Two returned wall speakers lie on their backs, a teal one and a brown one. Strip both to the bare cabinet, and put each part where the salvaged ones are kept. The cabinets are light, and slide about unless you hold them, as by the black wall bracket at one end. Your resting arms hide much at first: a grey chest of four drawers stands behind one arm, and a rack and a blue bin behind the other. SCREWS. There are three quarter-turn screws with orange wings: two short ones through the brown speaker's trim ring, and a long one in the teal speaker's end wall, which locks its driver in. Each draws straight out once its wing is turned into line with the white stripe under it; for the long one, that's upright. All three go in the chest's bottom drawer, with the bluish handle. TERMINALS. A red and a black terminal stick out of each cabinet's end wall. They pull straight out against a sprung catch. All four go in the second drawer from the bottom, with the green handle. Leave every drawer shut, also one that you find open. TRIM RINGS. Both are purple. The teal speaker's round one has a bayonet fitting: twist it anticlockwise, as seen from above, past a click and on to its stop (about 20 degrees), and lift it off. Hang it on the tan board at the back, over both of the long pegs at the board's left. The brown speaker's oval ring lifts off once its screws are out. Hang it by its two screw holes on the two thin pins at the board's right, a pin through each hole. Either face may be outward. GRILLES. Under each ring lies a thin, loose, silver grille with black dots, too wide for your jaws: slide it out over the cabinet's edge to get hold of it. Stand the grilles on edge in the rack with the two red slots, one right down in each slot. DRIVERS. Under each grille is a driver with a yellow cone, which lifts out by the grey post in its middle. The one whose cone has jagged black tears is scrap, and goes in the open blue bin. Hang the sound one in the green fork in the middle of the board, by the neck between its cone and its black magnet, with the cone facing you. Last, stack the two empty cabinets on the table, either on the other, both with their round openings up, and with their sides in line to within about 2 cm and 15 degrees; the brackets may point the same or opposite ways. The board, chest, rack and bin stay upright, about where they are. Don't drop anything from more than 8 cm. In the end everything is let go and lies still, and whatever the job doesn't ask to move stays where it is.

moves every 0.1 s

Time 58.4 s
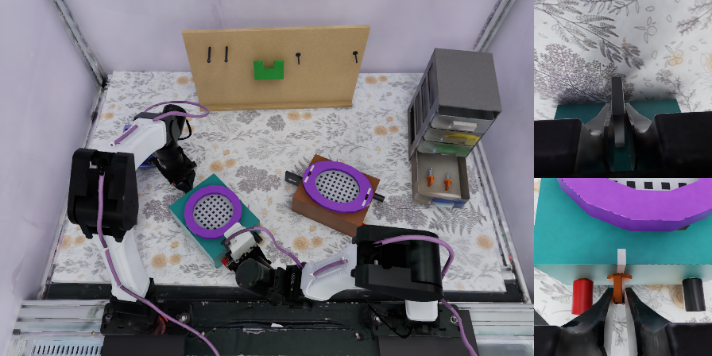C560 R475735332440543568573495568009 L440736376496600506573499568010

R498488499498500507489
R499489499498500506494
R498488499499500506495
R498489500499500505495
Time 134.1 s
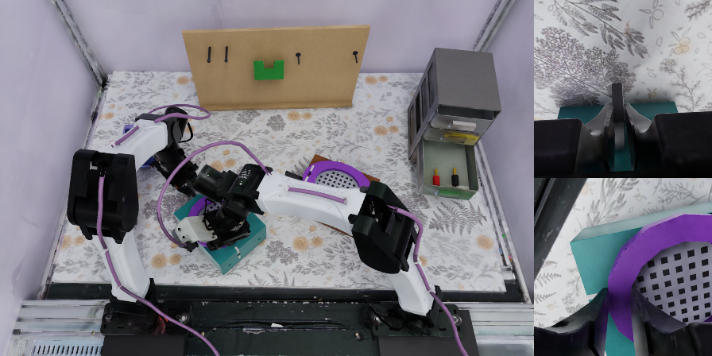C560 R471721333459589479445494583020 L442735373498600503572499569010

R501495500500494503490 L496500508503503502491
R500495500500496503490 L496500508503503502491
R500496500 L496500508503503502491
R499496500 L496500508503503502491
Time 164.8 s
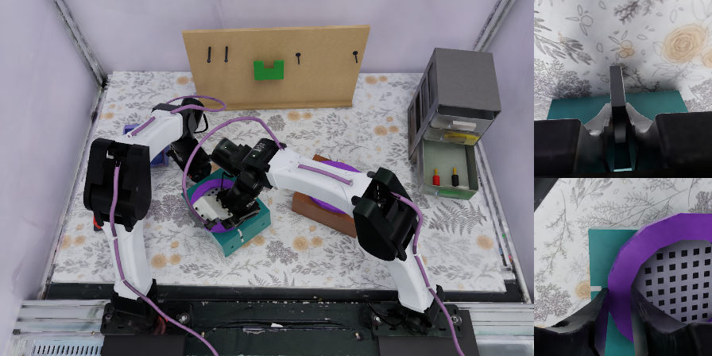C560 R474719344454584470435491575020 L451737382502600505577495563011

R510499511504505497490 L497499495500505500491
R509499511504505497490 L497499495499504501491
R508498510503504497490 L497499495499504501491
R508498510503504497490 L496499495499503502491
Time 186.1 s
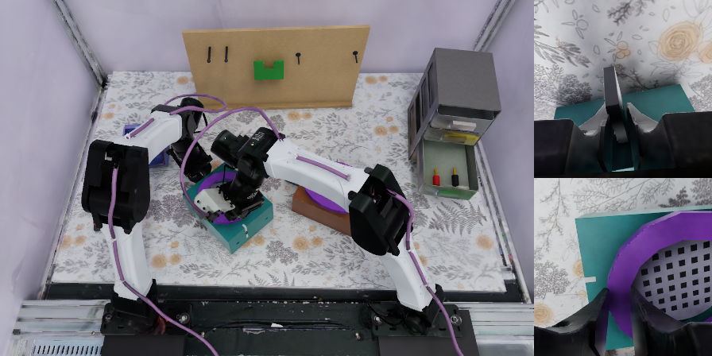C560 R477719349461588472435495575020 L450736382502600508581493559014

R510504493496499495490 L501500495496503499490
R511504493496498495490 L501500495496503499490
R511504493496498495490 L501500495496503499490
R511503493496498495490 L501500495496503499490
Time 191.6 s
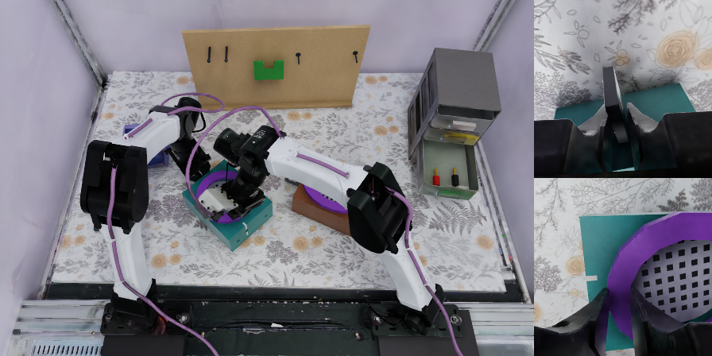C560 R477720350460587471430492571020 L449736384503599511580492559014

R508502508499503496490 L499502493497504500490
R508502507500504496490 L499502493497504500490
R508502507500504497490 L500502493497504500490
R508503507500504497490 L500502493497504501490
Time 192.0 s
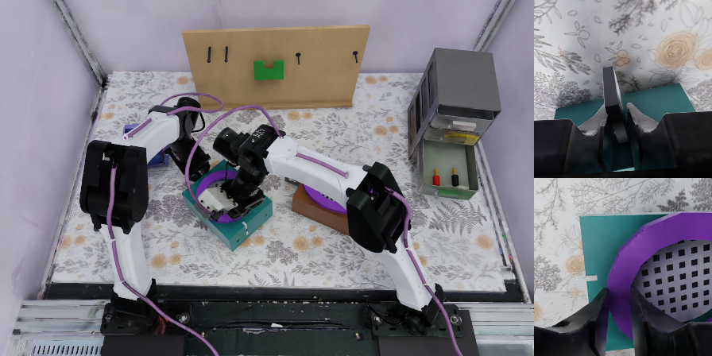C560 R477720350461587470430493571020 L449736384503599511580491560015

R508503507500504497490 L500502493497504501490
R508503507500504497490 L499502493497504501490
R508503507500504497490 L499502493497504501490
R508503507500504497490 L499502493497504501490
R508503507500504497490 L499502493497504501490
R508503507500504497490 L498502493497504501490
R508503507500504497490 L498502493497504501490
R508503507499504496490 L499502494497503500490
R507503507499504495490 L500502494497502500490
R507503507499504495490 L501502494497502500490
R507504507499504494490 L501502494497502501490
R507505507498505494490 L500502494497502501490
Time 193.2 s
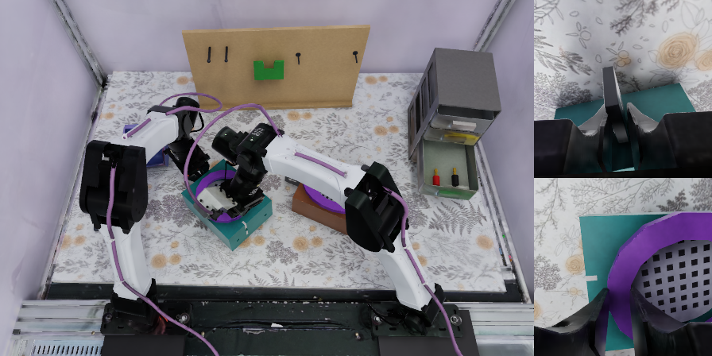C560 R477719351462587470430494571020 L449736384503599510579491560015

R507505507498505493490 L500502494497502501490
R507506506498505493490 L500502494497502501490
R507506506498505493490 L501502494497503501490
R507507506499505493490 L501502494497503501490
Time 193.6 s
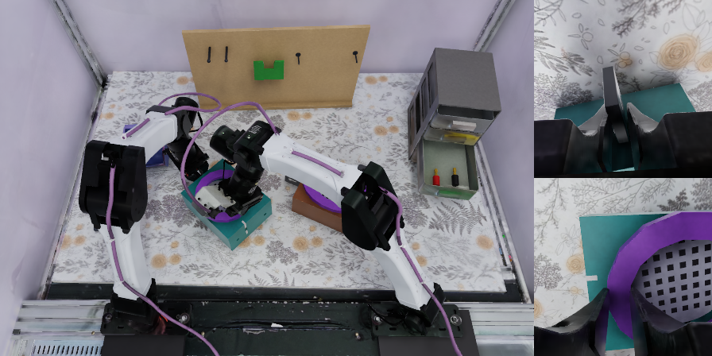C560 R477719351463588468429496571020 L448736384504599510579491561015

R507507506499505492490 L502502494497503501490
R507507506499505493490 L502502494497503502490
R507507505499505493490 L502502494497503502490
R507508505500505494490 L502502494497503502490
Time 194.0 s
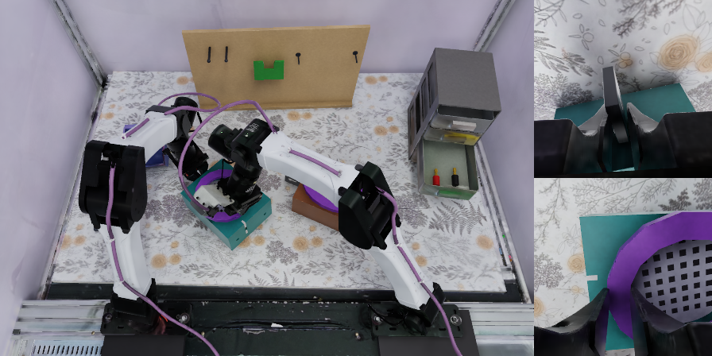C560 R477719351465588467429498571020 L448736384504599510579491561015

R507508505500505494490 L502502494497503502490
R507508505500505494490 L502502494497503502490
R507508505500505494490 L502502494497503502490
R507508505500505494490 L502502494497503502490
R507508505500505494490 L502502494497503502490
R507508505500505494490 L502502494497503502490
R507508505500505494490 L502502494497503502490
R507508505500505494490 L502502494497503502490
R507508505500505494490 L502502494497503502490
R507508505500505494490 L502502494497503502490
R507507506500506495490 L502502494497502502490
R507507506501506496490 L502502494496501502490
R507507506501507496490 L501502495496501502490
R507507506501507497490 L501502495496500503490
R506507506501507497490 L501502495496499503490
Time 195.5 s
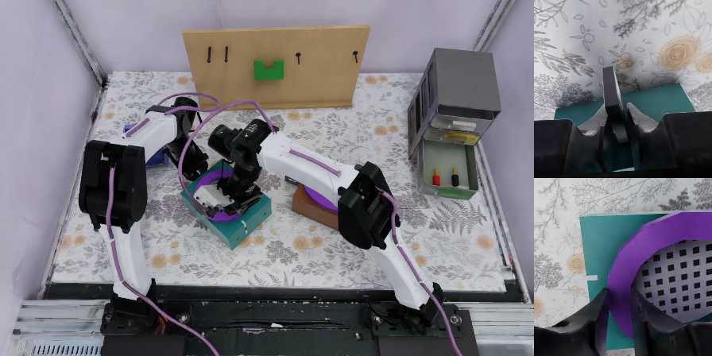C560 R477719351465588468429498571020 L448736384503599511579491561015

R507506506501508497490 L501502496495498503490
R507505506501508496490 L502502495495497502490
R507505506501509496490 L502502496494496502490
R507504505500509496490 L503502495494496502490
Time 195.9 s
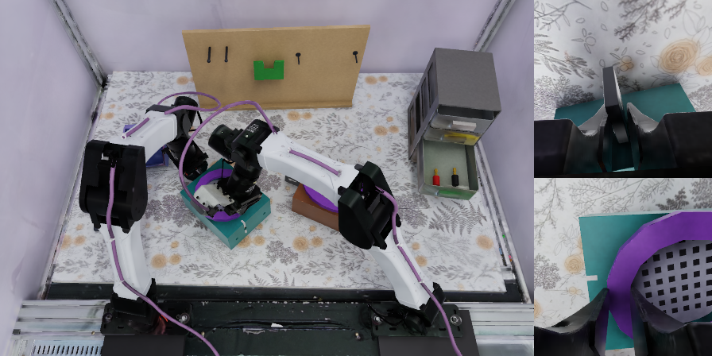C560 R476720352464588468430497571020 L448736385502599511579492561015

R507504505500509496490 L503502495494495502490
R508504504500508496490 L503502494494495502490
R508504502501507496490 L503502494494495502490
R507504501501505496490 L503502494494496501490
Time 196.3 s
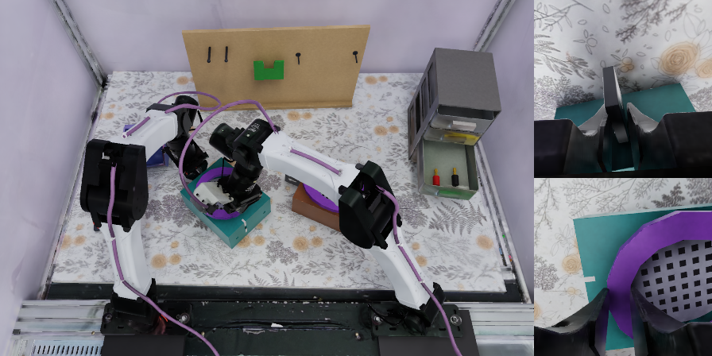C560 R476720353462587470433497574020 L447736385501600510578493562014

R508503500500505495490 L504502493494496501490
R508503500500505495490 L504502493495496500490
R508503500500505495490 L504503494496496500490
R508503500500505495490 L503503494497497500490
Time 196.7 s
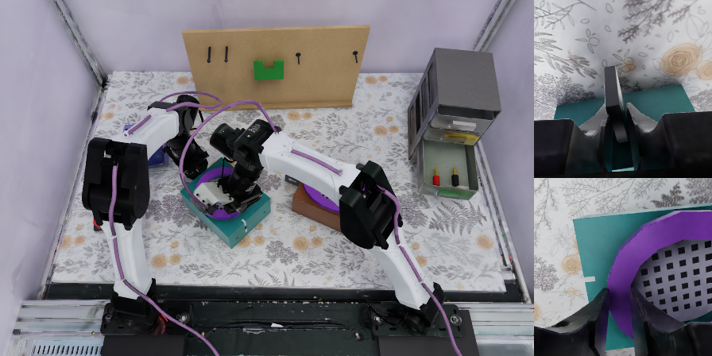C560 R476720353462587470433496574020 L447736385500600508577495564014

R508503500500505495490 L503502494497498500490
R508503500500505495490 L503502494497498499490
R508503500500505495490 L503502494
R508503500500505495490 L503502494
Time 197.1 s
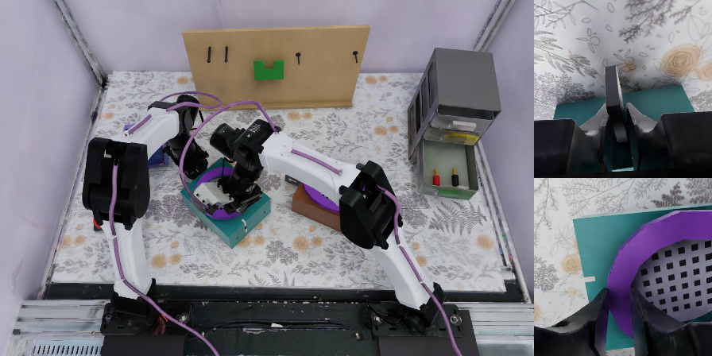C560 R476720353462587470433496574020 L447736385499600507576496564013

R507503500500505495490 L503502494
R507503500500505495490 L503502495
R507503500500505495490 L503502495
R507503500500505495490 L503502495
R507503500500505495490 L503502495
R507503500500505495490 L502502495
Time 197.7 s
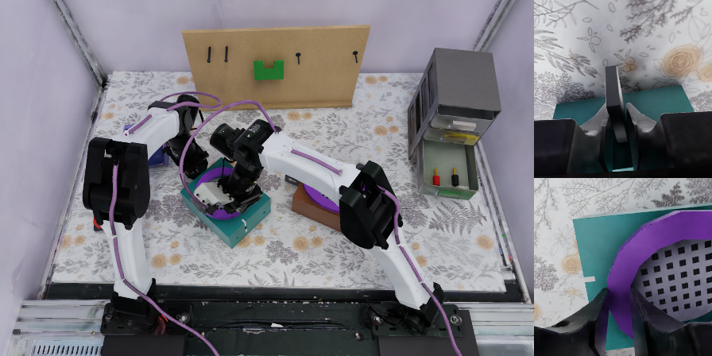C560 R476720353462587470433496574020 L447736385499600507576496565013

R507503500500505495490 L502502495
R507503501500504496490 L502502495
R508503503500503496490 L502503495
R508503504500503496490 L502502495
R508503505500502497490 L502502495
R508502506500501497490 L502502495
R508502507 L502502495
R508502506 L502502496
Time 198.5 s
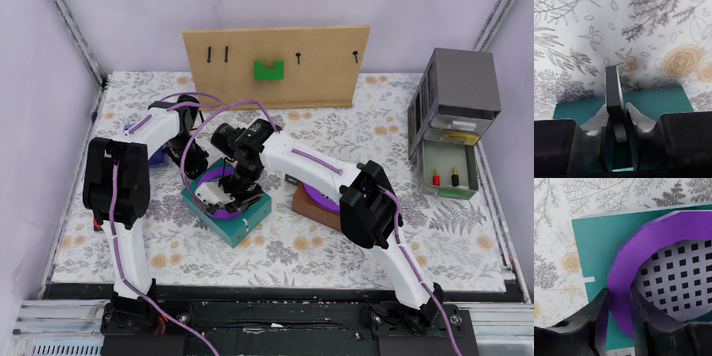C560 R477720353462588470433497574020 L448736384499600506574497567013

R507503506 L502502496
R505503504 L501502497499504500490
R505503503 L501502497499504500490
R505503503 L501502497499504500490
R505503503 L501502497499504500490
R505503503 L501502497500504500490
R505503503 L501502497500504500490
R505503503 L501502497499504500490
R505503503 L501502497500504500490
R505503503 L501502497499504500490
R505503503 L501502497499504500490
R504503503 L501502497499504500490
R505503503500499498490 L501502497500505500490
R506503502500496498490 L500502496499506500490
R506503502500494499490 L500502496499507500490
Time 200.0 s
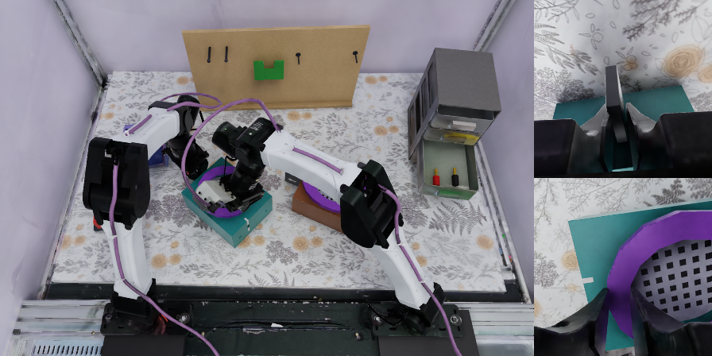C560 R477720354462588470433497574020 L448736384499600506573497568013

R507503502500492499490 L500502496499508500490
R506503501500491499490 L499502496500508500490
R506503500500490500490 L499502496500508500490
R504504499500490500490 L498502497500508500490
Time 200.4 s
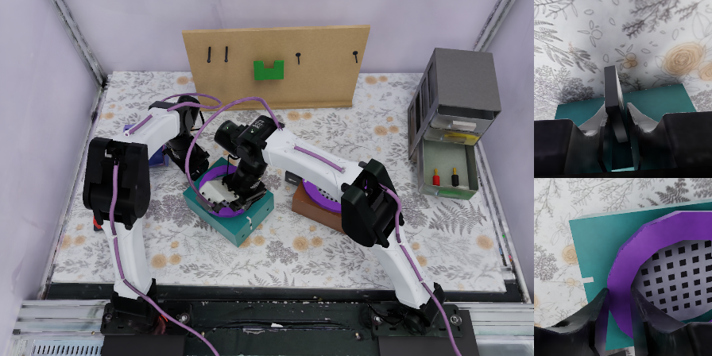C560 R479720354464588469429496571020 L448736384500600505574497568014

R503505498500489500490 L498502498500508501490
R503504498499489500490 L498502498500508501490
R503505498499489500490 L498502498500508501490
R502505499499492500490 L497502498500508501490
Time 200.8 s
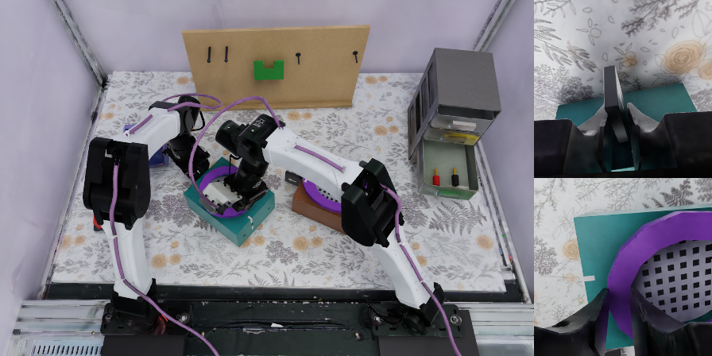C560 R480719354465588467425495566020 L449736383500600505574496567015

R500505499498496500490 L496502498501507501490
R499505500498498500490 L496502498501507501490
R499505500498500500490 L496502498501507501490
R499505501498501500490 L496501500501507501490
R499505501498503500490 L496501500501507501490
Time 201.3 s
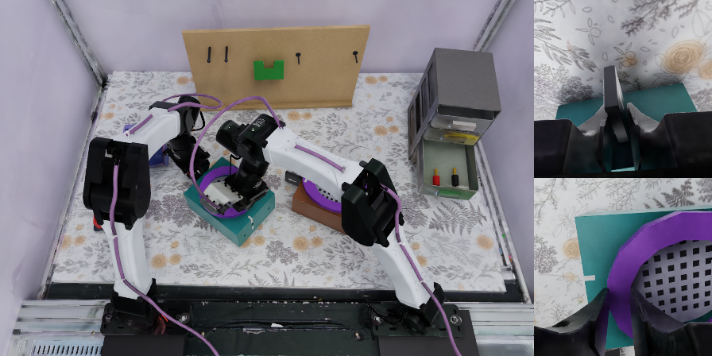C560 R480719354465588467425495566020 L449736383500600505574496567015

R499505502498504500490 L496501500501507501490
R499506502498505500490 L496502498501507501490
R499506501498504500490 L496502499501507501490
R500506501 L496502499501507501490
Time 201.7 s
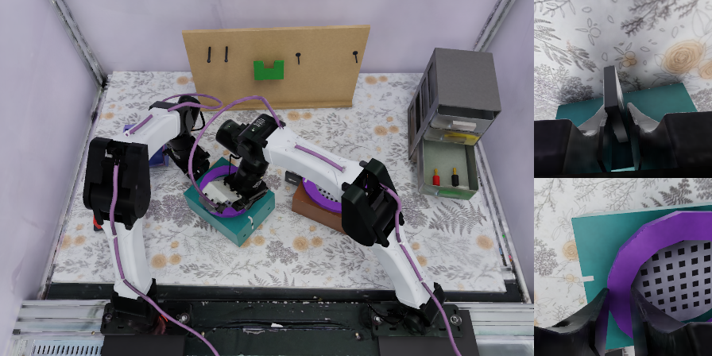C560 R480719355464588468427495568020 L449736383500600505574496567015

R500506501 L497501500501507501490
R500506501 L496502499501507501490
R500506501 L496502499501507501490
R500505501 L496502498500507501490
R500505501 L496501499501507501490
R500505501 L496502499501507501490
R500505501 L496502498500507501490
R500505501 L496502499501507501490
R500506501 L496502499501507501490
R500505501 L496502498500507501490
R500505501 L496501499501507501490
R501505501 L496502499501506501490
R503505500499500500490 L495502499500506501490
R504505500 L495502500500505501490
R505505500499500499490 L494502500501504501490
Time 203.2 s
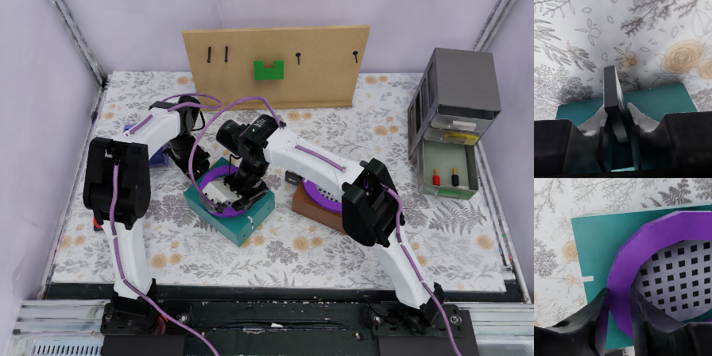C560 R480719354464588468427495568020 L449736383500600505574496567015

R506504499 L494502500500504501490
R507504499498500497490 L493502501500503501490
R508504498498500497490 L493502501
R509504498498499497490 L492502501500502501490
R510503498497499496490 L493502501
R511503497497499496490 L493502501
R511503497497499496490 L492502501
R511503497497499496490 L492502501
R511503497497499496490 L493502501
R511503497497499496490 L493502501
R511503497497499496490 L493502501
R511503497497499496490 L493502502
R511503497497499496490 L493502501
R511503497497499496490 L493502501
R511503497497499496490 L493502502
R511503497497499496490 L493502502
R511503497497499496490 L493502501
R511503497497499496490 L493502501
R511503497497499496490 L493502501
R511504497497501496490 L493502501
R511505497497502496490 L493502502
R511506497497504496490 L493502501
R512507497497506496490 L493502501
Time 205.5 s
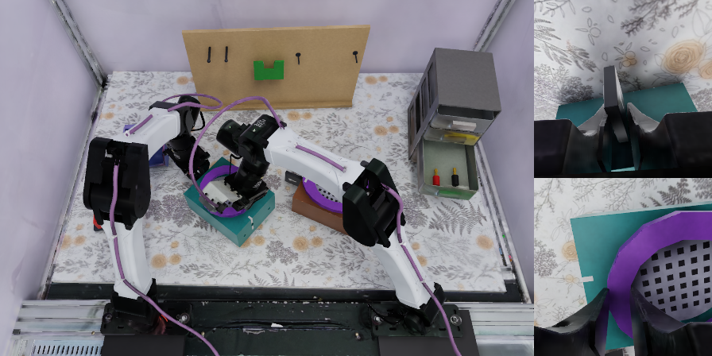C560 R480719355463587468428495569020 L449736383500600505574496567015

R512508497497507496490 L493502502
R512509497496508495490 L493502501
R513509496496504494490 L493502501
R513509495496501494490 L493502501
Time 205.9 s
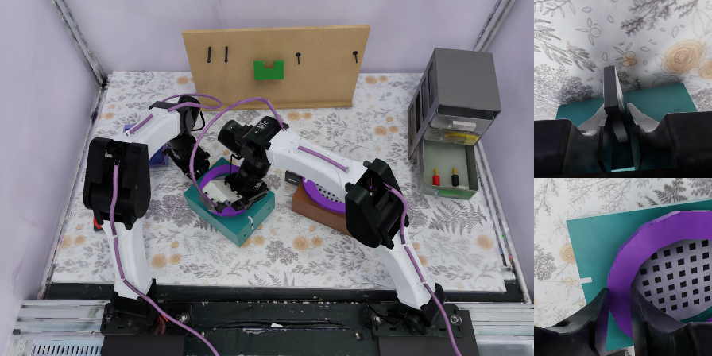C560 R479719355461587470430493571020 L449736383500600505574496567015

R514509495496498494490 L493502501
R515509494496496494490 L493502501
R515509494496494494490 L494502501
R516509493496492493490 L494502501
R516509493496491493490 L495502501501503501490
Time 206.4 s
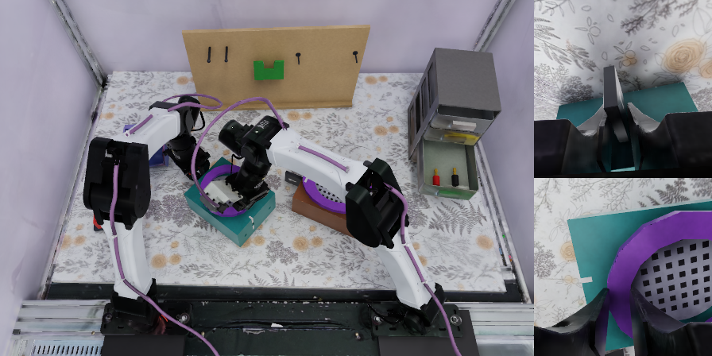C560 R480719355462587469428493569020 L449736383501600505574496567015

R515509493496491493490 L494502502501503502490
R514509492496490494490 L494501502501503502490
R513509492496490494490 L493501502501503502490
R513509493496493494490 L493501503501503502490
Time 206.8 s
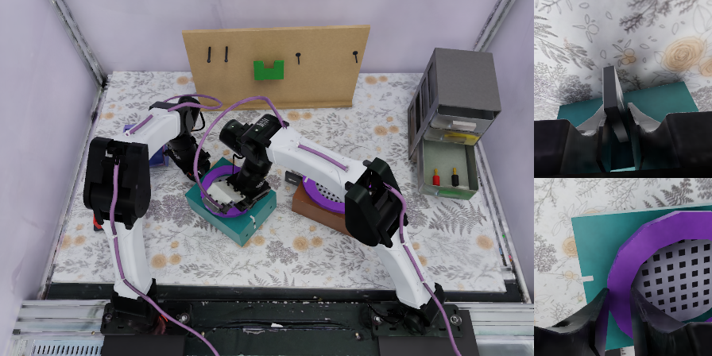C560 R481719355464588468425493565020 L449737383502600504574496567016

R511509493496496494490 L493501502501503502490
R511509494496499494490 L494501502501503502490
R511508494496501494490 L494501502501503502490
R510508494496502494490 L494501502501503502490
R510508494496503494490 L494501502501503502490
R510508494496503494490 L494501502501503502490
R510508495496503494490 L494501502501503502490
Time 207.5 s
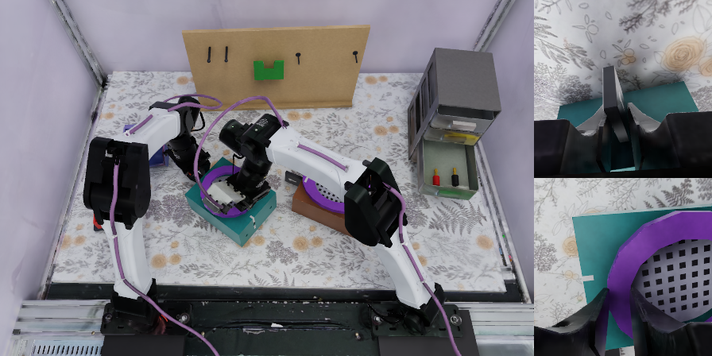C560 R481719355464587467425493565020 L449737383502600504574496567016

R510508494496503494490 L494501502501502503490
R510508494496502494490 L494501502501502503490
R511508494496502494490 L494501502501502503490
R511508494496502494490 L494501502501502503490
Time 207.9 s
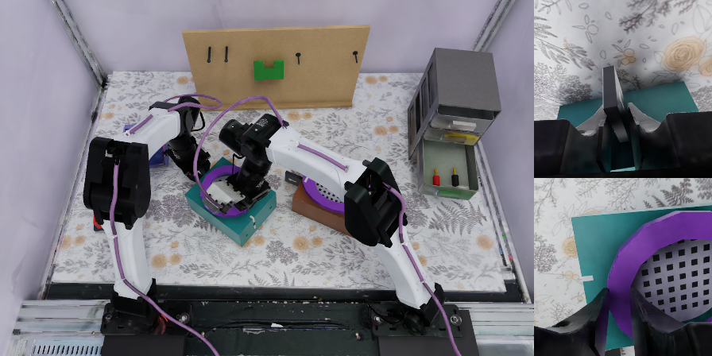C560 R481719355464587468425493566020 L449737383502600504574496567016

R511508494496502494490 L494501502501502503490
R511508494496501494490 L494501502501502503490
R511508494496501494490 L494501502501502502490
R511508494496501494490 L494501502501502503490
R511508494496501494490 L494501502501502503490
R511508494496501494490 L494501502501502503490
R511508494496501494490 L494501502501502503490
R509507495497501495490 L494501502501500502490
R508506496498500496490 L495501502501498502490
R506505497498500497490 L495501501500496502490
R504504499499500498490 L496501501500494502490
R503503499500500498490 L497501501500492502490
R502502500500499499490 L497501501499490502490
R502502500 L497501500499488502490
R502502500 L498501501499486501490
R501502500500499499521 L498501500498485501490
R501502499500499499521 L499501501498484501490
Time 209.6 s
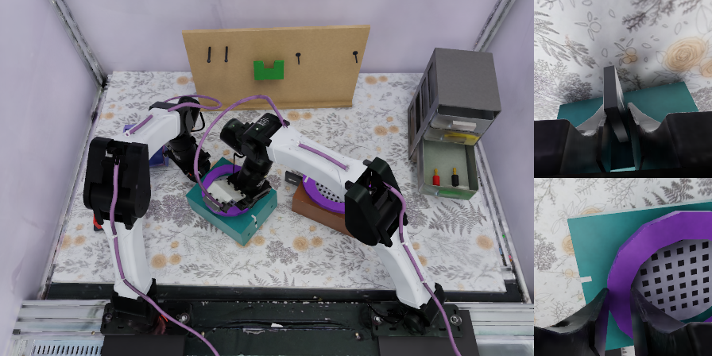C560 R482720358465589471426493567029 L449737382502600502572497569014

R500502498500499500520 L498501501499486501490
R494500484495497501500 L499501506501486501489
R494501478494496500500 L499501509502487502490
R494501479494496500500 L499501509502487502490
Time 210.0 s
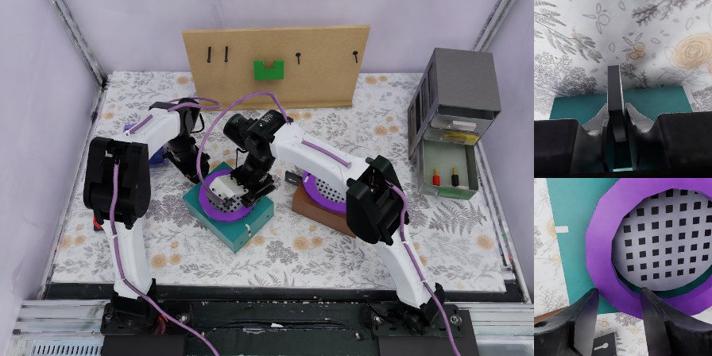C560 R483720361464590474427490567040 L449737381502600500571499570012

R496501481494497500500 L499501509502487502490
R497501484494498500500 L499501510503488501490
R498500487495499501500 L500501512504489501491
R497500490495499501500 L500501513505490501491
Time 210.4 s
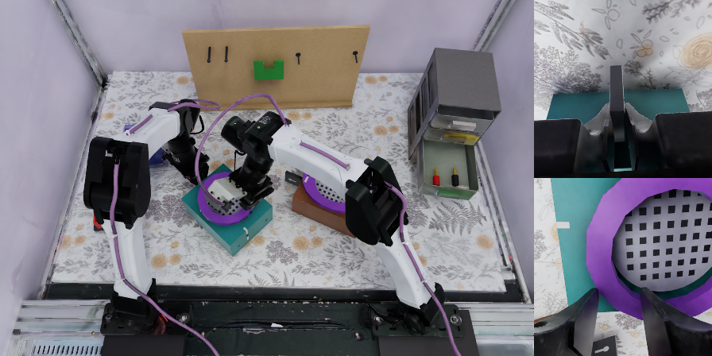C560 R482720359465590473426491566040 L449737379502600497569501572010

R498500491496499501500 L500501514505491501491
R498500491496499501500 L500501514506491501491
R498501494 L500501514506491501491
R500501497 L500501514506492501491
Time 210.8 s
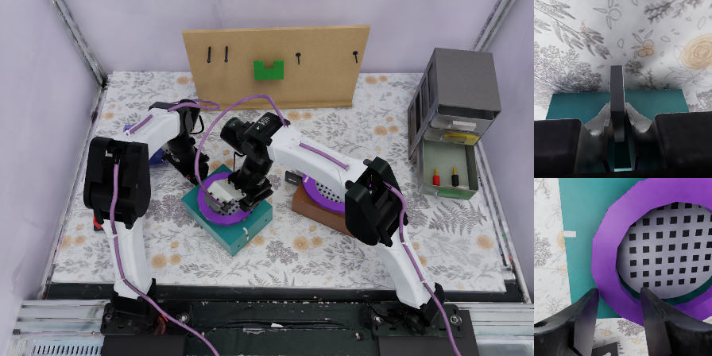C560 R481719357464588470425492566040 L449737379502600497569501573010

R501502499 L500501514505492501491
R501502500 L500501514505492501491
R501502501 L500501514506492501491
R501502501 L500501514506492501491
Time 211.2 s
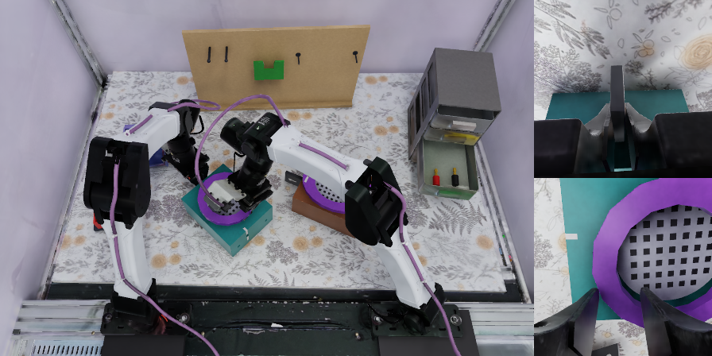C560 R481719356464588469425492566040 L449737379502600497568501573010

R501502501 L500501514506493501491
R501502501 L500501514506494501491
R501502501 L500501514506494501491
R501502501 L500501514506494501491
R501502501 L500500514506494501491
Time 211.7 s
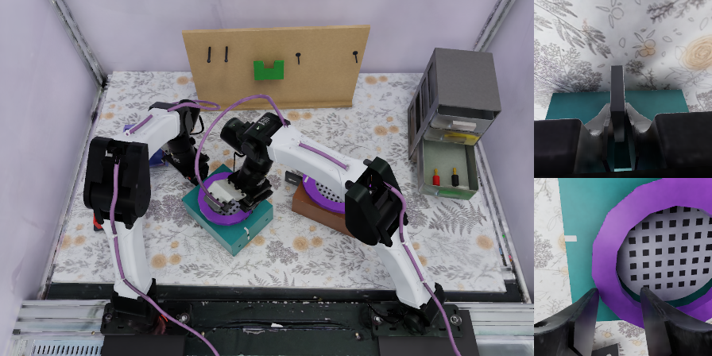C560 R481719356464588469425492566040 L449737379502600497567501574010

R501502501 L500501514506495501491
R501502501 L500500514506495501491
L500500514506495501491
R502502499500497499500 L500500514506495501491
R502503497501494499500 L500501514506495501491
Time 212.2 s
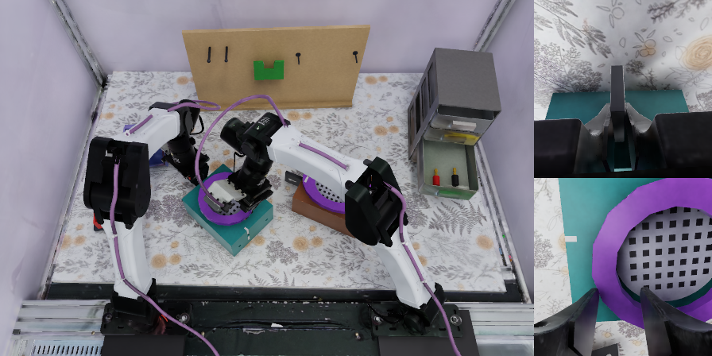C560 R481719356464588469425492565040 L449737379502600497567501574010

R503504496501491499500 L500501514506495501491
R503505496501490500500 L500500514506495501491
R503505496501488499500 L500501514506495501491
R503506495501488499500 L500500514506495501491
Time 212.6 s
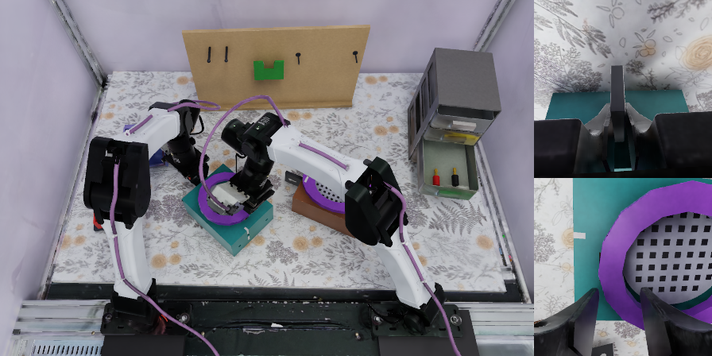C560 R482720355467588467419491558040 L449737379502600497567501574010

R504507495501487499500 L500500514506495501491
R502506495501487500500 L500500514506495501491
R502505495501487500500 L500500514506495501491
R502505495501488499500 L500501514506495501491
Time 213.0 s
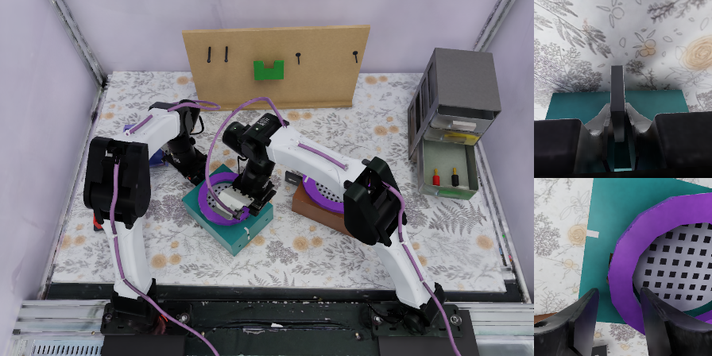C560 R484721354470588464413491549040 L449737379502600497567501574010

R501505496500491499500 L500500514506495501491
R500504497500494499500 L500500514506495501491
R498502499501496499500 L500500514506495501491
R498500499 L500501514506495501491
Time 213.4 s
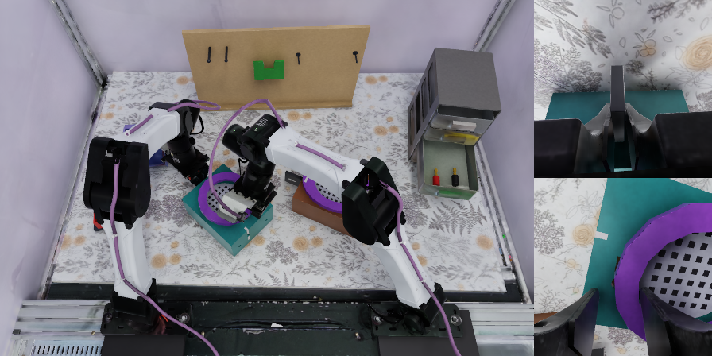C560 R484722353472588462411491544040 L449737379502600497567501574010

R498500500 L500501514506495501491
L500500514506495501491
L500500514506495501491
R501500502 L500500514506495501491
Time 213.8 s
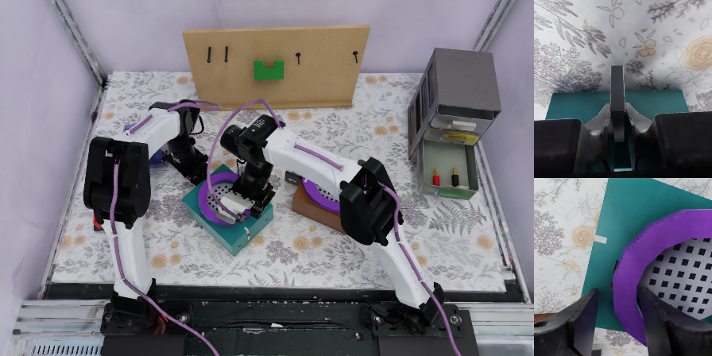C560 R483722353473588462410492543040 L449737379502600497567501574010

L500501514506495501491
L500500514506495501491
L500501514506495501491
L500501514506495501491
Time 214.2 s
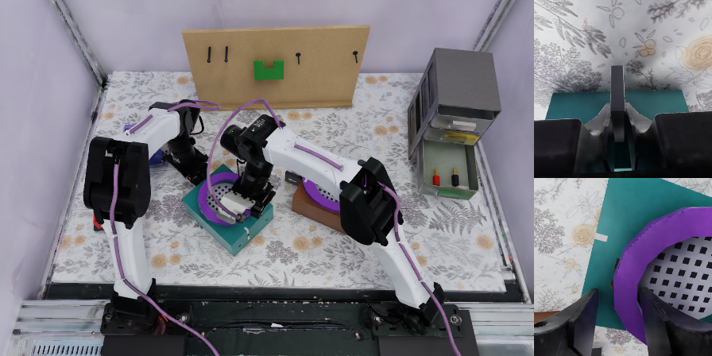C560 R484722353474589462410492543040 L449737379502600497567501574010

L500500514506495501491
R499500501500500501489 L500500514506495501491
R498500501500500501489 L500500514506495501491
R498500501500500501462 L500500514506495501491
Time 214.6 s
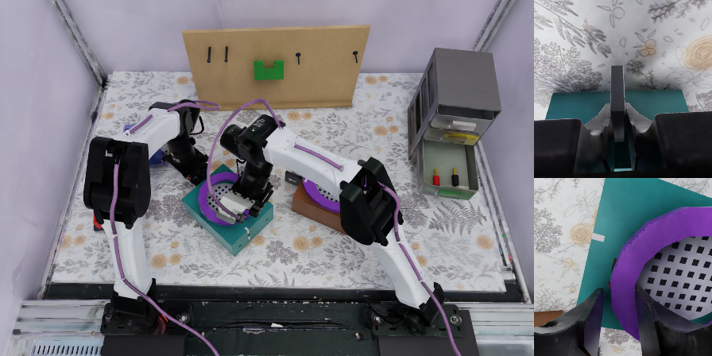C560 R483722354473589463410490542026 L449737379502600496567502575010

R500500500499501500470 L500500515506495501491
R503500497498501498479 L499500515506496501491
R503500497498501499479 L499500515506496501491
R503500498498501499479 L500500515506496501491
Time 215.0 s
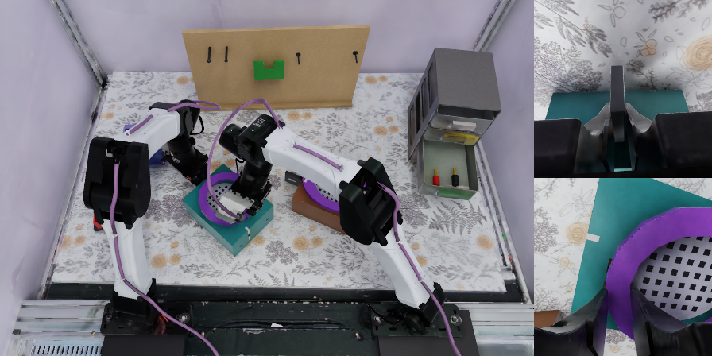C560 R483722354473589463410490542022 L449737379502600496566502575010

R503500498 L499500515506496501491
R503500497 L499500515506496501491
R502500497 L499500515506496501491
R502500497 L499500515506496501491
R502500497 L499500515506496501491
R502500497 L499500515506496501491
R502500497 L499500515506496501491
R502500497 L499500515506496501491
R502500497 L499500515506496501491
R502500497 L499500515506496501491
R502500497 L499500515506496501491
R502500497 L499500515506496501491
R502500497 L500500515506496501491
R502499497498501498490 L499500516506496501491
R502498498498501497490 L498500517506496501491
R502497498498501496490 L497501517506496501491
R502497499497501496490 L496500518506496501491
